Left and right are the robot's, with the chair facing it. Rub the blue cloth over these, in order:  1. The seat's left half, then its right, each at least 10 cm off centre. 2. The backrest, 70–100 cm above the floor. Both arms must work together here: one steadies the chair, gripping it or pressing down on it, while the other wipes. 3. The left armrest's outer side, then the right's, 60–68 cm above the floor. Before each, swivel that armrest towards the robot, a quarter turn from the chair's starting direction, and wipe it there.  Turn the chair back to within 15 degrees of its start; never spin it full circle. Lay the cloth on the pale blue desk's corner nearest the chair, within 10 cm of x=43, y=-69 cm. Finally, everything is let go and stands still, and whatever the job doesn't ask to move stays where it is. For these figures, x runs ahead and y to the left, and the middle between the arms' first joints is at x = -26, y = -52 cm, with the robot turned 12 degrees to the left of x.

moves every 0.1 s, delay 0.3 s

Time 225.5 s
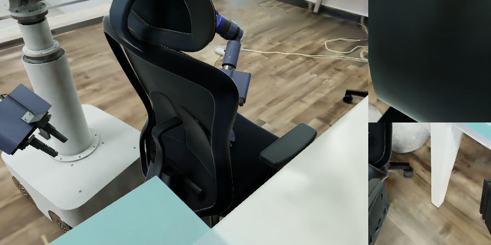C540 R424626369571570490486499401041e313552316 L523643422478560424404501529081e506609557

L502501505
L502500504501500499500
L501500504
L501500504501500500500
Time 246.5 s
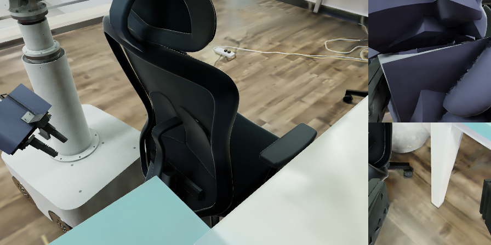C540 R424626369571570490486499401041e313552316 L477677575551530419415500447033e397580629

L503509497
L504509496
L503508497
L502506497
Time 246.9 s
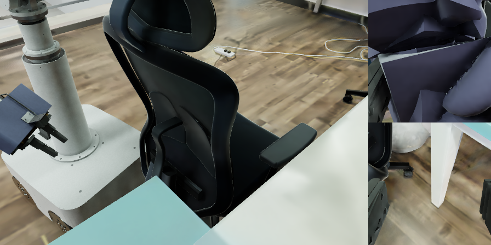C540 R424626369571570490486499401041e313552316 L477681574551530419415500447033e399583628

L502506497
L502506498
L502505498
L502504498
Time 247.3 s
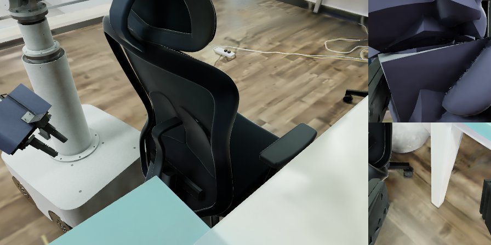C540 R424626369571570490486499401041e313552316 L478684573551530419415500447033e401586627

L502504499
L501504499
L501503498
L501503499
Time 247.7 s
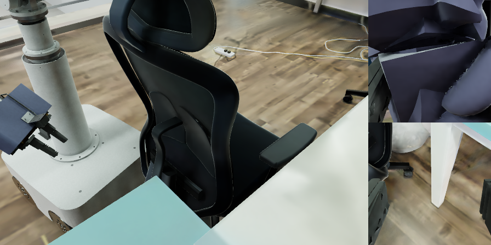C540 R424626369571570490486499401041e313552316 L479686572551530419415500447032e402588626

L501503499
L501503499
L501503499
L501503499
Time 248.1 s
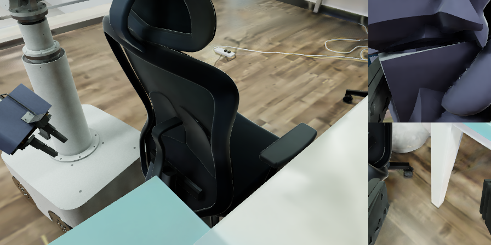C540 R424626369571570490486499401041e313552316 L480688571551530419415500447032e403589626

L501503499
L501503498
L501503498
L501503499
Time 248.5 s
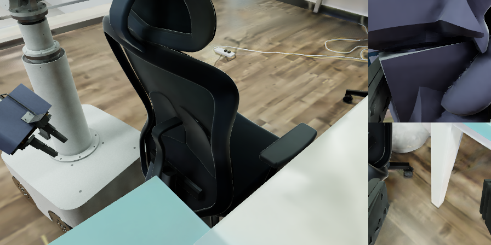C540 R424626369571570490486499401041e313552316 L480689571551530419415500447032e403590625

L501502500
hold
hold
hold
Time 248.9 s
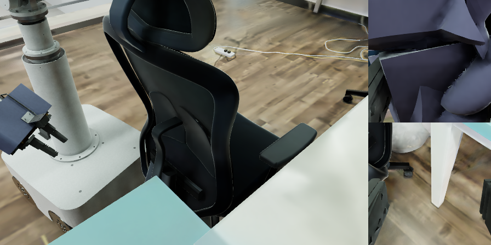C540 R424626369571570490486499401041e313552316 L480690571551530419415500447032e404591625

hold
L501500498
L502500497
L502500498
L502500498
L502500497
L503500497
